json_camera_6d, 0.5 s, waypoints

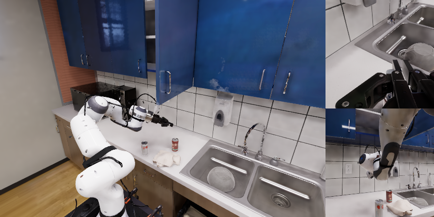R 69 130 1347, 92 36 14, 0 38 -92, 11. Camera 856, 0 -93 -37
{"arm": {"position": [0.069, 0.130, 1.347], "rotation": [0.384, -0.853, -0.354, -0.004, 0.382, -0.924], "gripper": 0.011}}

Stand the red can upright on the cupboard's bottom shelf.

{"arm": {"position": [0.074, 0.204, 1.374], "rotation": [0.435, -0.837, -0.331, 0.013, 0.373, -0.928], "gripper": 0.066}}
